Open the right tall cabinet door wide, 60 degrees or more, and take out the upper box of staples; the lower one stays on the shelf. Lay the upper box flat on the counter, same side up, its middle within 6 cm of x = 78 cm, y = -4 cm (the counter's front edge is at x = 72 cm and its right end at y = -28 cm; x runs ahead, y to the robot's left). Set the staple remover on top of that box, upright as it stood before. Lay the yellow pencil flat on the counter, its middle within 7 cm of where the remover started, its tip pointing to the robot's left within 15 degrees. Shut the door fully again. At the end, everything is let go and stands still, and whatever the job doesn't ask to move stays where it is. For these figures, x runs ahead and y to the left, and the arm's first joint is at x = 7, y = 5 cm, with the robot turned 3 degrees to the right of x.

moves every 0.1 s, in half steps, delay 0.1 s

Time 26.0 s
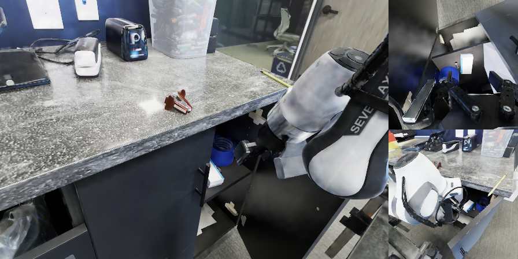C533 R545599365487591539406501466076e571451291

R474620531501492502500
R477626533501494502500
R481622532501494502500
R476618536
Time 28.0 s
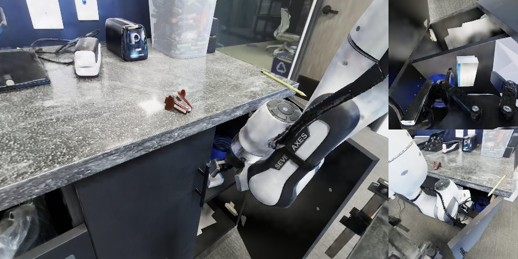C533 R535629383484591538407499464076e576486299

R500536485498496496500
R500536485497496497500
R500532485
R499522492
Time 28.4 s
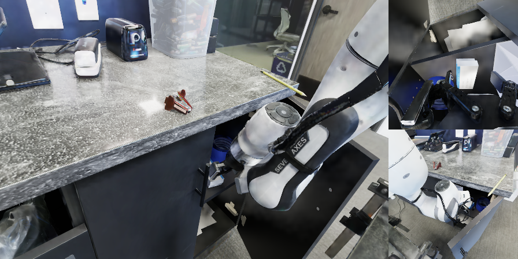C533 R535632381485592537407500462076e576488298

R498510496
hold
R499496503
R501494502
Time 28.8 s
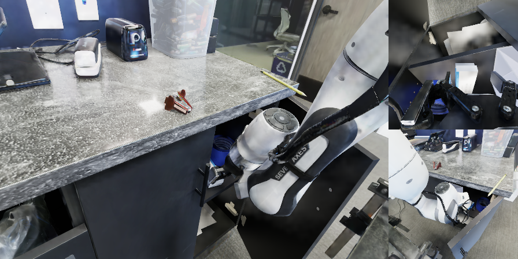C533 R534634381485592537407500462076e576491298

R502496499
R501498497
R500498496
R500498496
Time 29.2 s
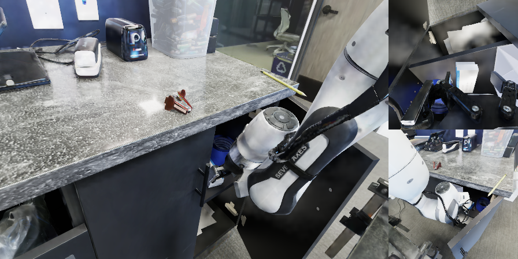C533 R534634381485592537407500463076e576491298

R501498497
R501498497
R501498497
R501498497
R501498497
R501496497
R501498497
R501498497
R503498497
R495514513
R490526524
R484536533
R480540539
R481546536505496502500
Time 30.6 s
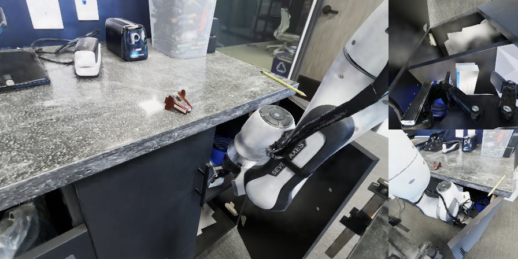C533 R534635383487593535407500464076e577493298

R484546533505494502500
R486544528507494501500
R487540525507494501500
R487536525507494501500
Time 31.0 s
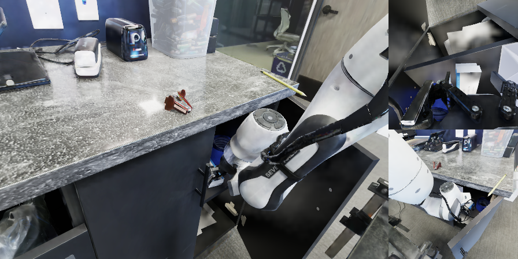C533 R533640385487593535407500464076e579500297

R488534523505494502500
R488534523505494502500
R489528520505494502500
R489522515505494502500
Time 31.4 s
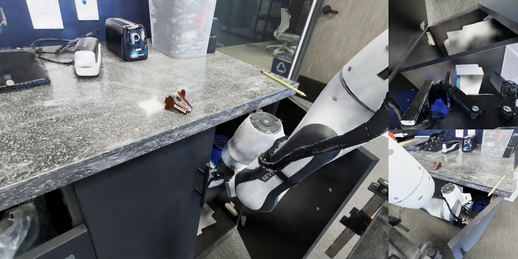C533 R532642387487593535407500464076e581504296

R490518513505494502500
R490516508504494500500
R492514508504494500500
R492512508504494500500
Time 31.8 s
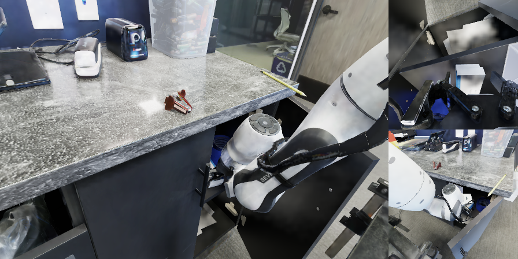C533 R532644387487593535407500464076e582507296

R492508508505496502500
R491502510
R490494513
R494494511
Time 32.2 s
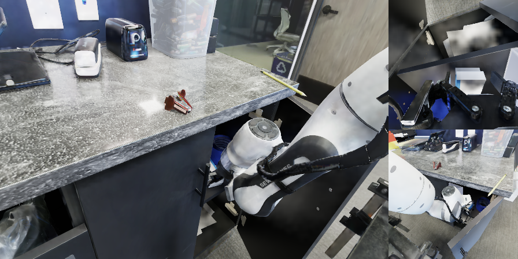C533 R531645388486592536407501462076e582510295

hold
R505508491
R507514486
R507514486
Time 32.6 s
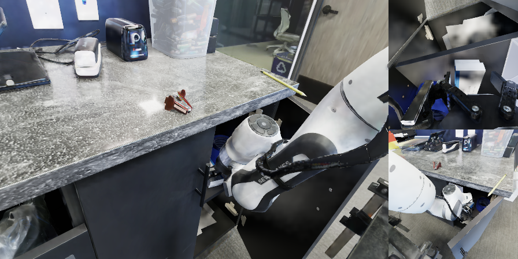C533 R530644390485592537408500462076e583510294

R504508490
R500502496
hold
R496494502
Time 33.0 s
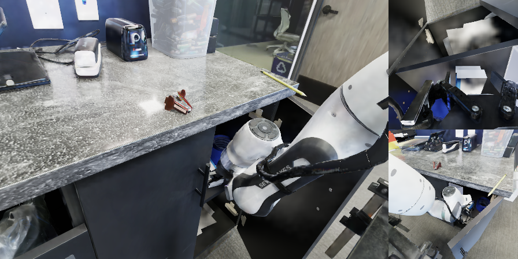C533 R531646388486592536407500462076e583511294

R494492502
R494492502
R493490505
R493490505
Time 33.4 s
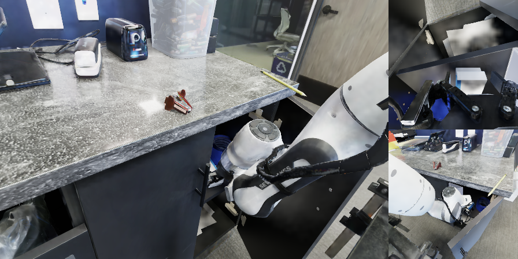C533 R531646388485592536407500462076e583511294

R496490506
R498492505
R500492504
R500494504
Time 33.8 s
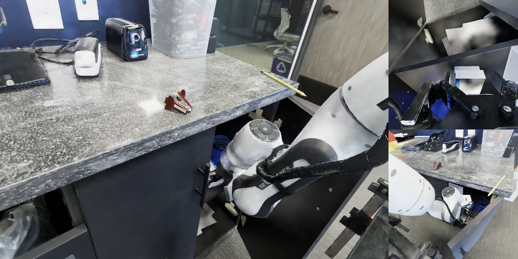C533 R531645388485592537407500462076e583511294

R500494504
R501494502
R501496502
hold
R504500498
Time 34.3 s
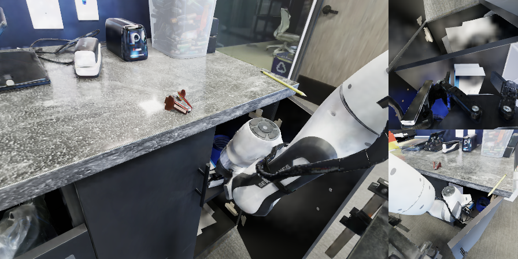C533 R530645389484591537407500462076e583511294

R505502496497500499460
R505502496497500499460
R503502497497500499460
R504502498499500498460
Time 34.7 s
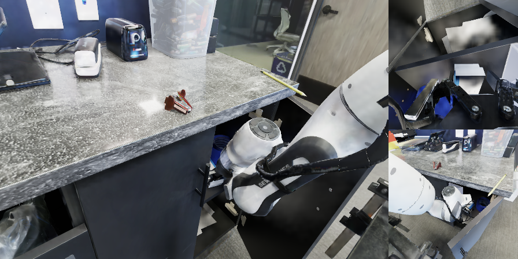C533 R531645389485592537407500462055e583511294

R502500499499500498460
R502500499499500498460
R502500499499500498460
hold
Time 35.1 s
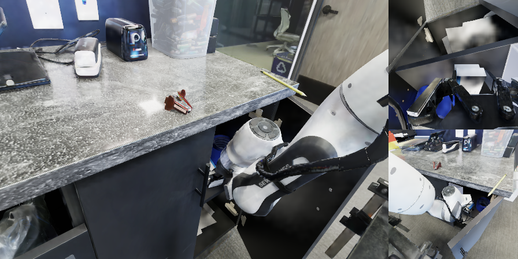C533 R531645388485592537407500462054e583510294

hold
hold
hold
R502484495
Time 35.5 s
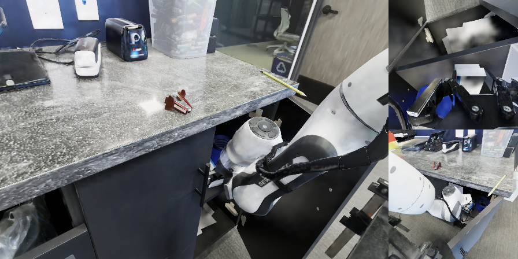C533 R531645388485592537407500462054e582509295

R505468491
R514450481
R519434473
R517442478
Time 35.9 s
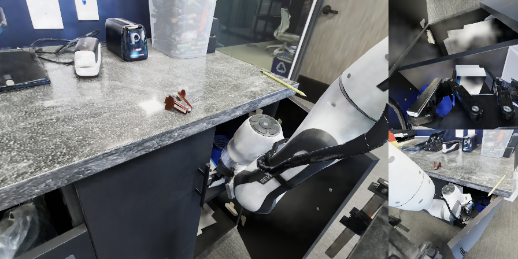C533 R532641387486592536408501461054e581504296

R512458482
R503472488502504506490
R498482494502504506490
R493486499505502507490
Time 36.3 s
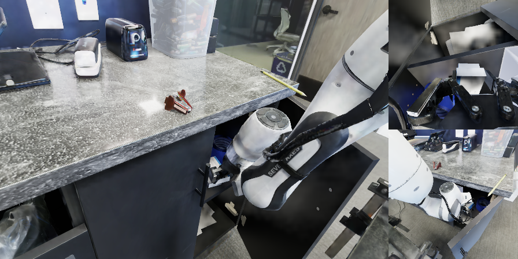C533 R535638384488593534408502461054e579496298

R488488503505502507490
R489490505505502507490
R491494504
R495496504
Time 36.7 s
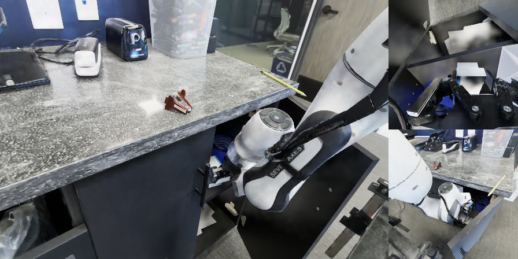C533 R534636384485592536408500462054e578495298

R497498503
hold
hold
hold
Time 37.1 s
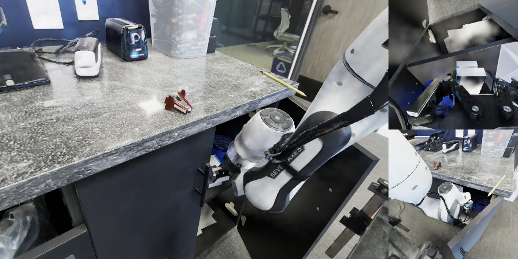C533 R534636384485592537407500462054e577493298

R516474471
R531446444503502501490
R544416419
R550394403501504497490
R547368406
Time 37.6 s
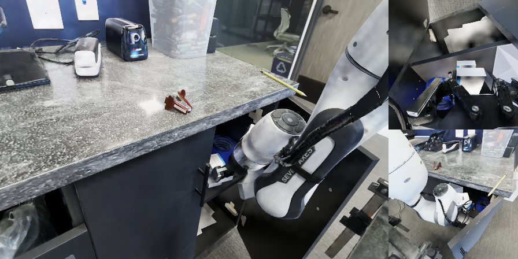C533 R537629378483590540408499462054e574484297

R541350413497504497490
R543342417494502496490
R536380435494500496490
R540384431494496496490
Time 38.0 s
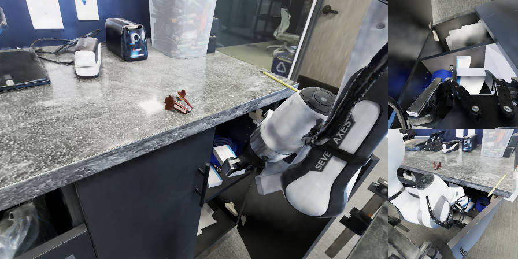C533 R541609369483590540407499463054e571463294

R547388422496488495490
R555382409496480495490
R559374403495476493490
R561366403495474493490
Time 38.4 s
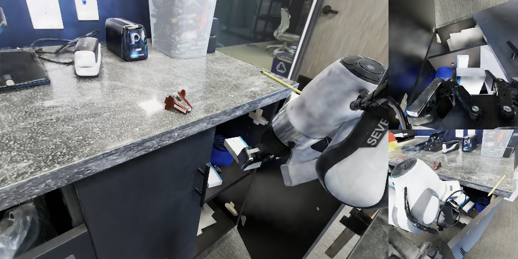C533 R548595359482591538409499459054e574445290

R549352416496472495490
R541342433498470496490
R528332458499470498490
R520326476500470496490
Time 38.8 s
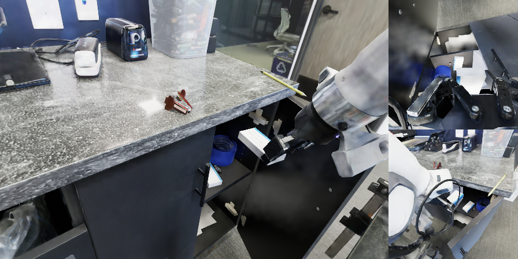C533 R553575348478591534414498450054e585426284

R503328501500470494490
R493342518501472493490
R495374530503478492490
R488416553505486491490
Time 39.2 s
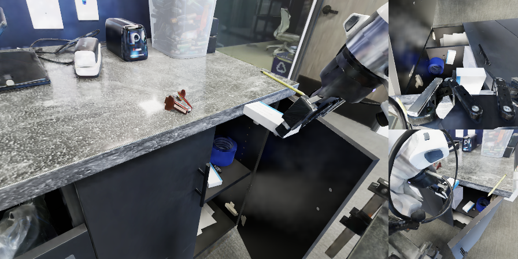C533 R552553347473592530420496440054e602411277

R470454569503490492490
R449476585504490494490
R449484580503490497490
R441492592504492498490
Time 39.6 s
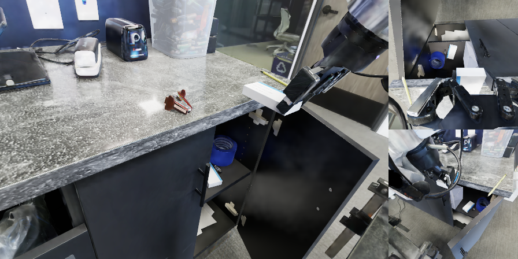C533 R549547352475592531421499438054e609408275

R438498600502494499490
R431500609
R438502595
R439506593
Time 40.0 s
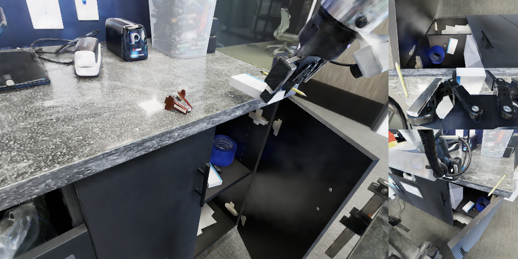C533 R542547361475592531422500438054e608411279

R444512589
R445512586
R446512579
R451508569
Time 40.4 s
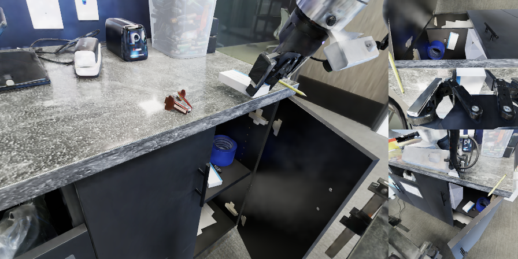C533 R537548368475592531422500438054e607415284

R459514556
R467516546
R474518541
R480520539
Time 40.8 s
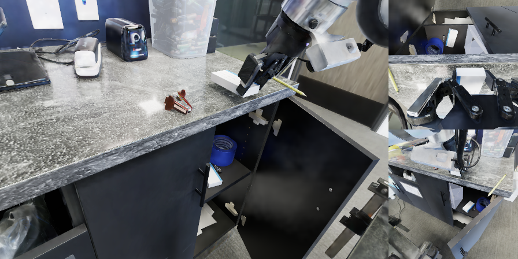C533 R534551371474592530422499438054e606419288

R482518540
R482518540
R482514540
R481508538
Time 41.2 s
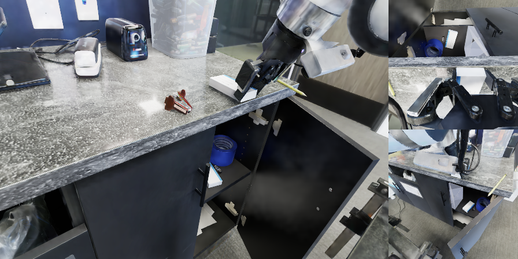C533 R534554372475592530422499438054e605421289

R483502537
R483500537
R484498535
R484498535
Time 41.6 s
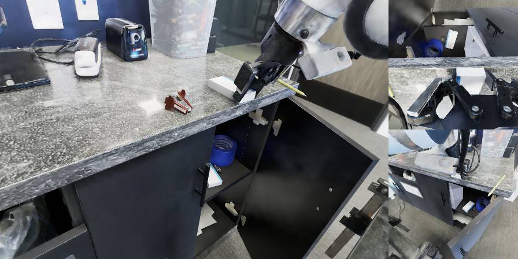C533 R533554372475592530422499437054e604422290

R487498531
R490500524
R495500515
R500500504
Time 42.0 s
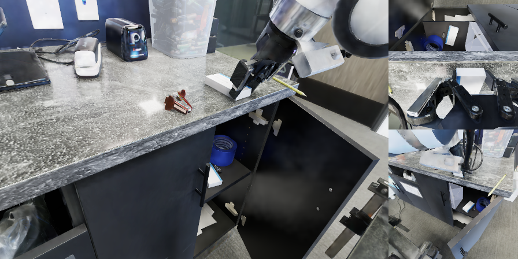C533 R532554376474592531423500436054e604423291

hold
R503498497
R503498497
R503496497
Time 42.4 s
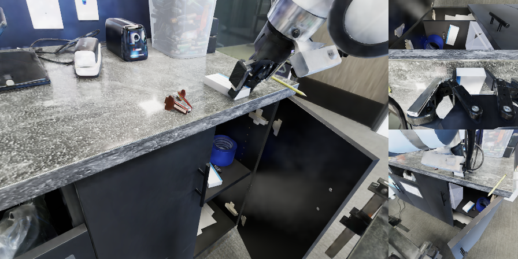C533 R532554377475592531423500436054e603424292

R503496497
R503496497
R503496497
R503496497
R503496497
R503496497
R503496497
R503496497
R503496497
R502498495
R502500495
R502500495
hold
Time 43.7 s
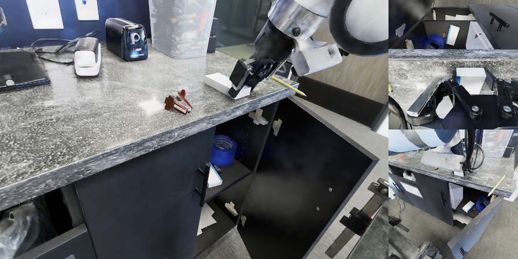C533 R532554377475592531423500436054e604424291

hold
hold
hold
hold
R498500501500500500524
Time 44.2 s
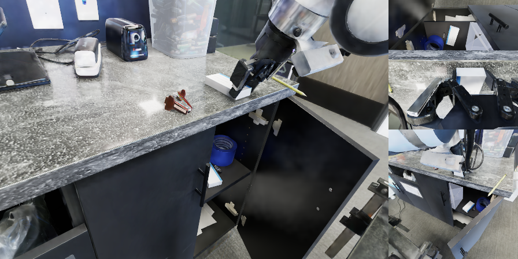C533 R532554376475592531423500436054e604423291

R498500501500500500524
R498500501500500500524
R498502501500500500517
R499506498500500500508
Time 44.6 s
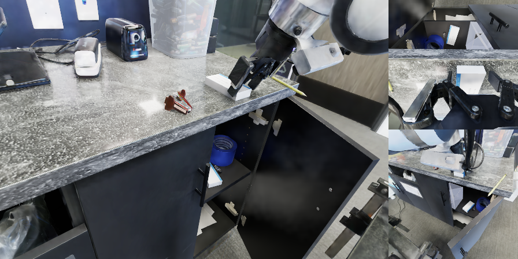C533 R532553377475592531423500436077e604423291

R499506498
R499506498
R499506498
R500506500
R498504501
R499504503
R499504503
R498466494497500499500
R497428488
R472424475492494492500
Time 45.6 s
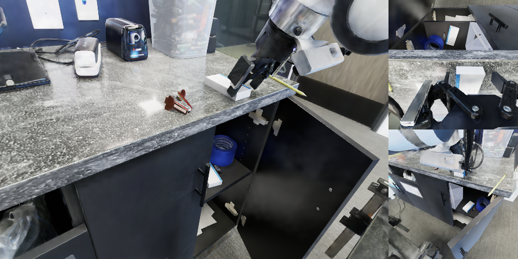C533 R531552376474592530423499437078e604422290

R453430461487488486500
R444450454485484480500
R429468454483482481500
R423482461483480479500
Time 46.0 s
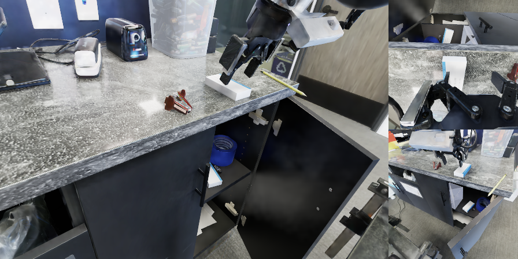C533 R523544369480595523426501432078e603418287

R420488469483480481500
R412492472481480482500
R407498476480482483500
R411500479480482484500
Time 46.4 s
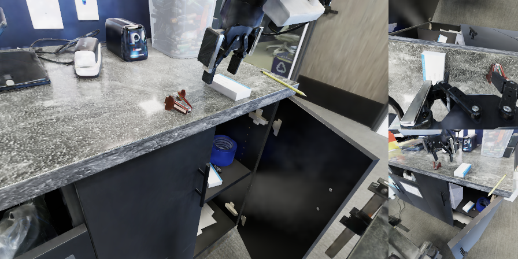C533 R513542362489598514433503426078e598420286

R429504491485486489500
R439504495486488493500
R450504499489490494500
R452502500489490494500
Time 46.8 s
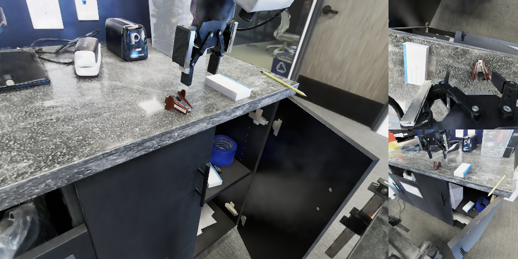C533 R504542358495600508437503422078e592424287

R456500499489492494500
R459500500490492496500
R463500500490494498500
R468500502490494498500
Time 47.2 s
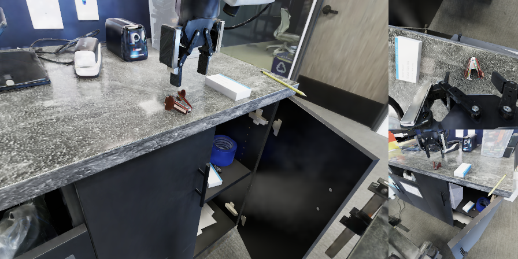C533 R499542356499600505440503420078e589427289

R470500502490494498500
R470500502490494498500
R473500503493494499500
R478500505494496500500
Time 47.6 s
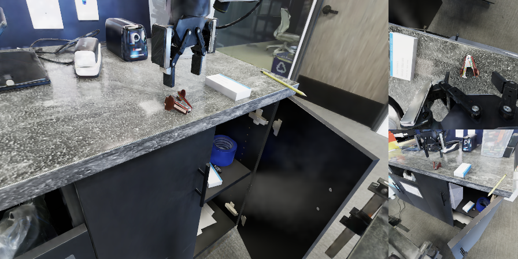C533 R496542355501600502441502419078e587429289

R483500507494498500500
R489498509
R491498510
R490498508
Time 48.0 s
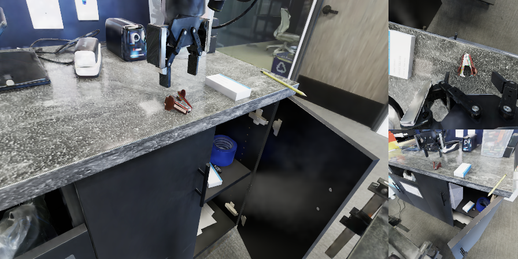C533 R495542355501600502442502419078e585430289

R492500508
R492500506
R493500505
R496500502
